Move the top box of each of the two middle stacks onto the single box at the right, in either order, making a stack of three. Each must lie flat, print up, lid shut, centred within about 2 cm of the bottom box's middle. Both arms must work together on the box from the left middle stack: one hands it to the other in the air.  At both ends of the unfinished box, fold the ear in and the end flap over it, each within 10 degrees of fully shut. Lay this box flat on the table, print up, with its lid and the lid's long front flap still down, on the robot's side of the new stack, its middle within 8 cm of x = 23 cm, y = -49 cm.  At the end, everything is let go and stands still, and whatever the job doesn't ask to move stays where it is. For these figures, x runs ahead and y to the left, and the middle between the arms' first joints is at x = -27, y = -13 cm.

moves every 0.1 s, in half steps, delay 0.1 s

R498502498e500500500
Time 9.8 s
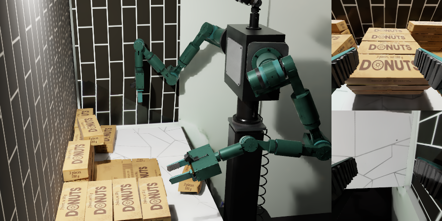C520 R459679791499600503487497599080e505651804 L503674563407534488487498599080e643657581

R495504493498500502500e500502496 L502506500
R487508488498500504500e505504495 L502506500
R482514482497500506500e505506493
R477518475495498507500e509508491
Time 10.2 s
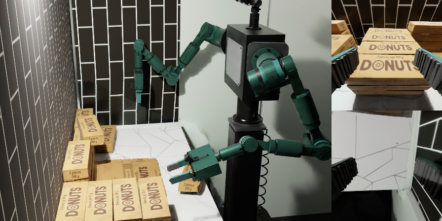C520 R456680790496600502486497599080e506652803 L503674563407534488487498599080e643657581

R470524468495498511500e511510489
R466526462492498513500e514512488
R463528453490498513500e514512486
R460530447490498515500e516514484
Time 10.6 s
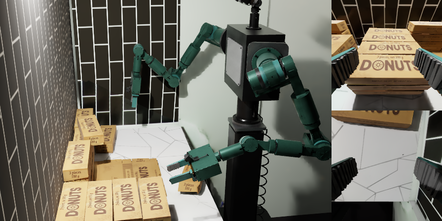C520 R449685783486599497484501599080e508654802 L503674563407534488487498599080e643657581

R459530439488498517500e520516482
R458530430484500516500e522516483
R459530424482500518500e522516483
R460528418479500520500e526518483
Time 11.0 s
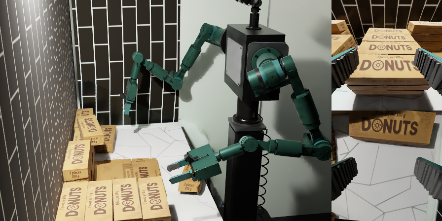C520 R439691769474596487482509598080e513658799 L503674563407534488487498599080e643657581

R462524413477502519500e527518481
R465520407476504517500e527516479
R468516403472504517500e529516477
R472510402470506518500e533518480
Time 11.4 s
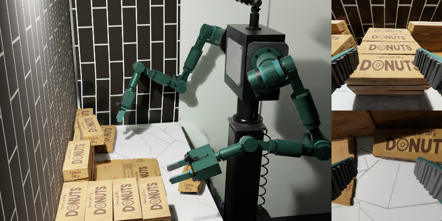C520 R431696750460587471481523595080e519662795 L503674563407534488487498599080e643657581

R476506402470508518500e535518480
R480500403468510516500e533516478
R483494407464512514500e535514478
R487490412464514514500e537514478
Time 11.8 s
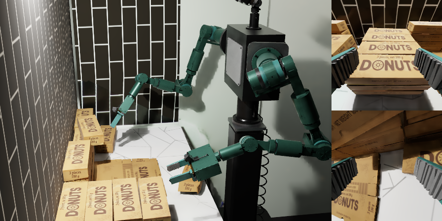C520 R426697729447571454482543588080e526665791 L503674563407534488487498599080e643657581

R490486420464516512500e537514478
R493482429462516511500e537512478
R496480437463518510500e539512481
R499478445463520508500e537510480
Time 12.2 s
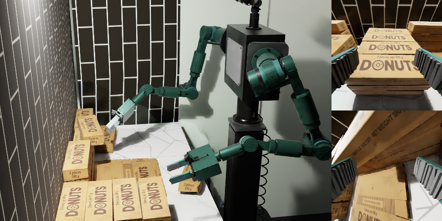C520 R424693713434551444487565575080e534668787 L503674563407534488487498599080e643657581

R499476456463520508500e537508480
R502478468463522508500e537508480
R503478478463524506500e537506480
R506480487465524504500e535504480
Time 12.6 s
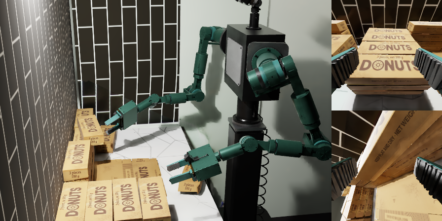C520 R424688705423530444493583555080e542670783 L503674563407534488487498599080e643657581

R507484495468524502500e533504480
R508486503469524502500e532502482
R511488509471524503500e530502484
R513494512474522501500e528500483
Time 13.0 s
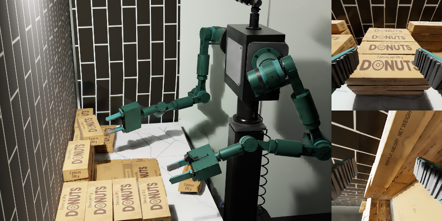C520 R425685705413515454499594533080e550671780 L503674563407534488487498599080e643657581

R514498516476522501500e526500487
R514496520478522501500e524500487
R516498520480518500500e524500487
R516500520484518500500e522498489
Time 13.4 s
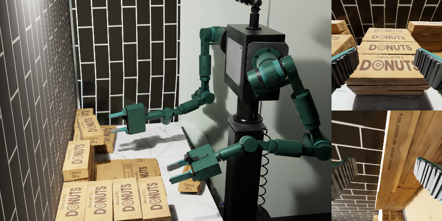C520 R428684710406507467502599516080e555671777 L503674563407534488487498599080e643657581

R516502518486516500500e518498488
R514502518486514500500e515498490
R512502514490512501500e511498491
R511502509492510501500e509498493
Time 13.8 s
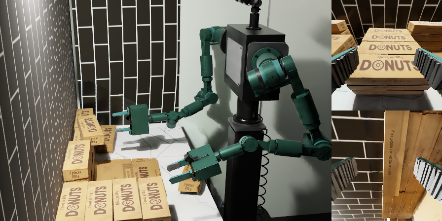C520 R432685715403504478503600505080e559671776 L503674563407534488487498599080e643657581

R507500505494506499500e507498493
R504500502e504498497
Re500500496
R499500496
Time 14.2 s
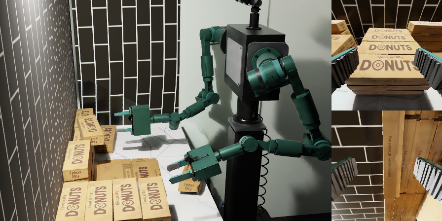C520 R433685716402503482503600501080e561671775 L503674563407534488487498599080e643657581

R499500494
R499498494
R499498496
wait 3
R488502499
R478506497
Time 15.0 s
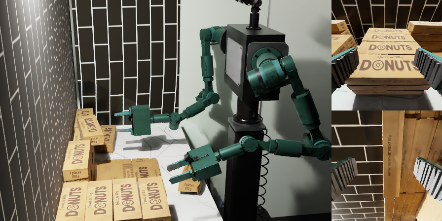C520 R433686716402504482503600501080e560671775 L503674563407534488487498599080e643657581

R474506497
R472506499
R472506499
R476506497
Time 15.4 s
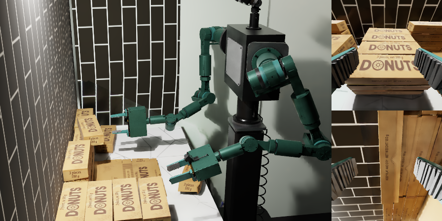C520 R429687715402504481504600501080e555671775 L503674563407534488487498599080e643657581

R476506497
R474506497
R476504497
R478504499e465494506
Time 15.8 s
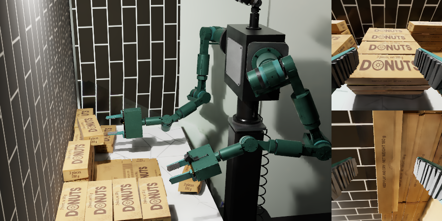C520 R423689715402504482504600501080e549669774 L503674563407534488487498599080e643657581

R478504499e467494506
R480502498
R484502498
R490502499
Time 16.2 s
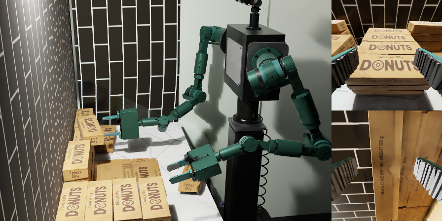C520 R418690715402504482504600501080e543668775 L503674563407534488487498599080e643657581

R490500499
R488500499
R488500499
R488500497
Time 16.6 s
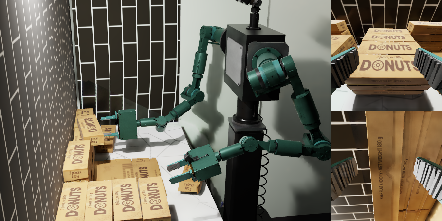C520 R416690714402504482504600501080e540667774 L503674563407534488487498599080e643657581

R490500497
R492500499
R492500499
R492500499
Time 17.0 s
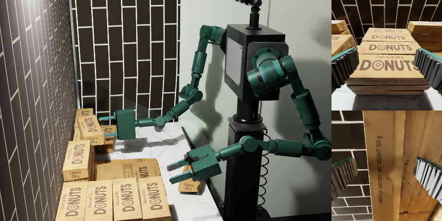C520 R414691714402504482504600501080e538666774 L503674563407534488487498599080e643657581

R494500499
R494500499
R494500499
R494498499
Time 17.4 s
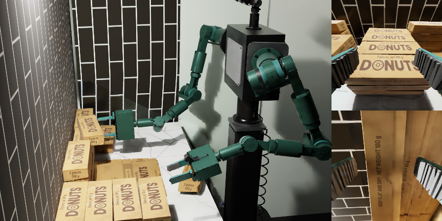C520 R412691714402504482504600501080e536666773 L503674563407534488487498599080e643657581

R496498498
R496500498
R496500500
R494500499
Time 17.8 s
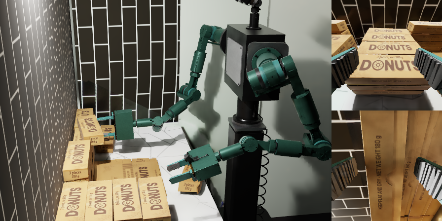C520 R412691714402504482504600501080e535665773 L503674563407534488487498599080e643657581

R494500499
R496500500
R496500500
R494500499
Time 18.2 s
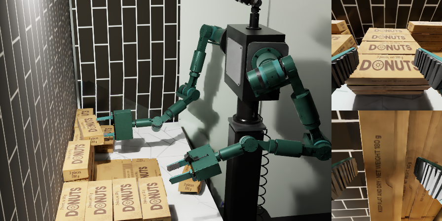C520 R410691713402504482504600501080e534665773 L503674563407534488487498599080e643657581

hold
R500500500500500502460
R500500500500500502460
R500498500500500500469
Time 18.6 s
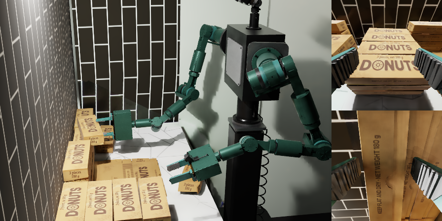C520 R410691713402503482503600501065e533664772 L503674563407534488487498599080e643657581

R500500500500500500480
R500502498500500500489
R500500500498500500490
R500500500500500500490
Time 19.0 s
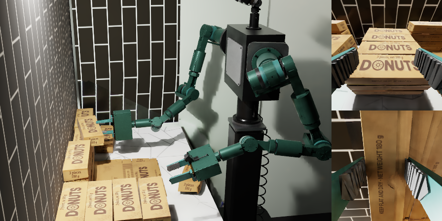C520 R410691713402503482503600501050e534665773 L503674563407534488487498599080e643657581

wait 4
R523480507
R549462514
R545474514
R535496510
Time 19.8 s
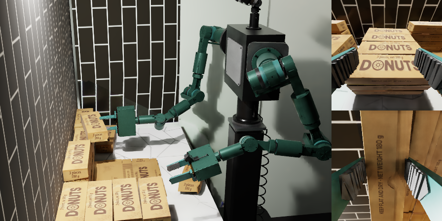C520 R416685714402503481502600501050e541668774 L503674563407534488487498599080e643657581

R529502510
R525498509
R523500509
R521500507
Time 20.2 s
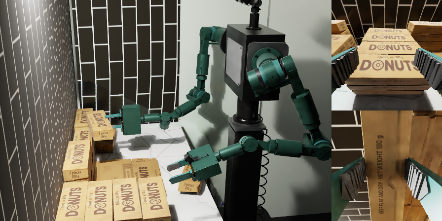C520 R421684716402503481502600501050e548670775 L503674563407534488487498599080e643657581

R519498506
R517498506
R516500504
R514500504
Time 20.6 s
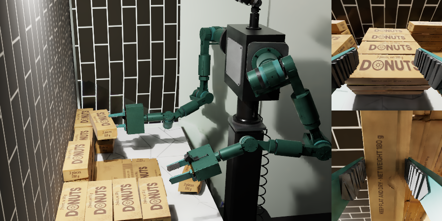C520 R426684718402503481503600501050e553671777 L503674563407534488487498599080e643657581

R513500506
R512500503
R510500503e503502510
R510498503e503502512
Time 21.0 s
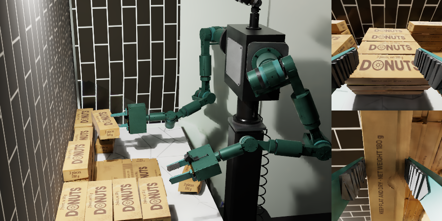C520 R428684718402503482503600501050e556671777 L503674563407534488487498599080e643657581

R510500503
R508500503
R506500503
R506500503
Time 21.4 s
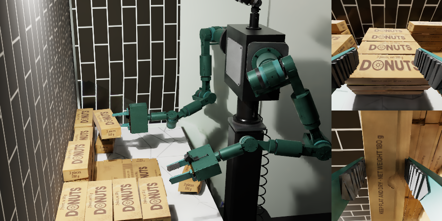C520 R430683719402503482503600501050e557672779 L503674563407534488487498599080e643657581

R506500503
R506500501
R506500501
R504500500
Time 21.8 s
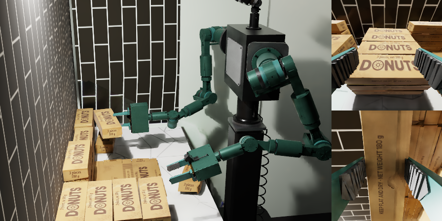C520 R431683720402503482503600501050e558672779 L503674563407534488487498599080e643657581

R504500502
R504500502
R504500500
R504498500
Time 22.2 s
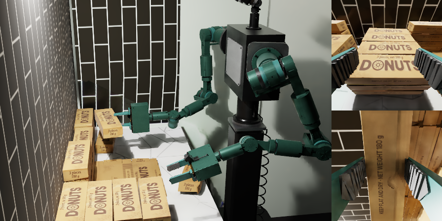C520 R432683720402503482503600501050e559672780 L503674563407534488487498599080e643657581

R506500503
R506500503e497502510
R504500500e497502510
R502500500
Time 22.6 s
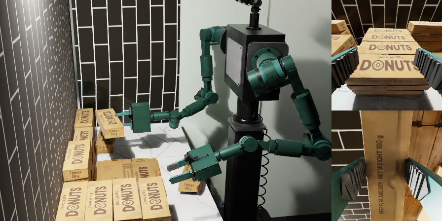C520 R433683720402503482503600501050e560672781 L503674563407534488487498599080e643657581

hold
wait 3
R496508514500502500490e500500504
R490530551500508498490e503502510
R480554594500516496490e506504517
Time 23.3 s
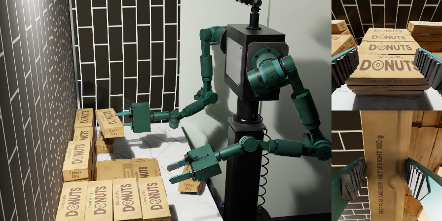C520 R433684723402503483503600500050e560672782 L503674563407534488487498599080e643657581

R480572627500522496490e507506523
R484580647502524496490e509506527
R490578650504522497490e511506528
R497566641502518496490e511504528
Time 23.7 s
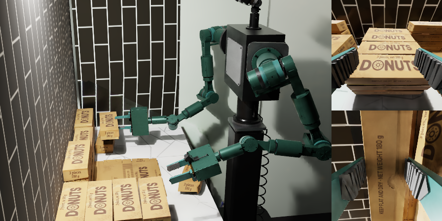C520 R429699750400506499506600500050e562673786 L503674563407534488487498599080e643657581

R502550611502514498490e509504523
R504530569502508498490e504502513
R503512525e503500504
R500502504
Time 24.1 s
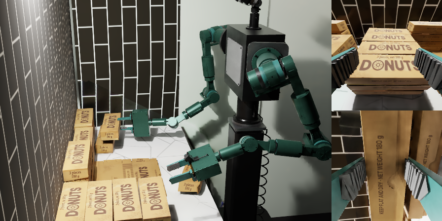C520 R429709771401508508508600501050e563674791 L503674563407534488487498599080e643657581

hold
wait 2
R498510504
R491522507500502502490
R489526507
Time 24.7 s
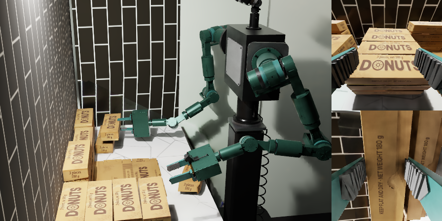C520 R429710771401508508508600500050e563674791 L503674563407534488487498599080e643657581

R489524505
R491520505
R496510503500500500531
R498500500500500500531
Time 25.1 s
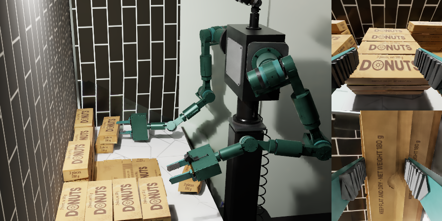C520 R427715773401507509507600500054e557674792 L503674563407534488487498599080e643657581

R500500500500500500521
R500500500500500500510
hold
hold
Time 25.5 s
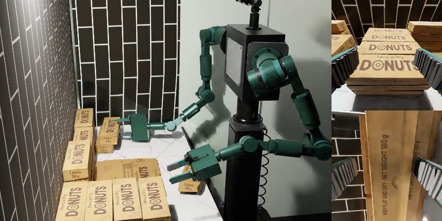C520 R427715773401507509507600500080e558674792 L503674563407534488487498599080e643657581

hold
R512500501
R524500501
R528502501
R528504501
R528502503
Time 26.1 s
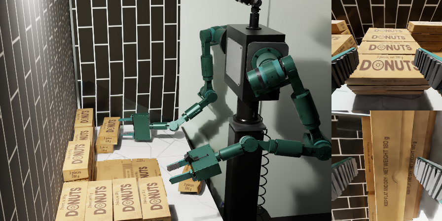C520 R430715773401507508507600501080e561674793 L503674563407534488487498599080e643657581

R522502503
R518498500
R522492501
R513478492500492504500
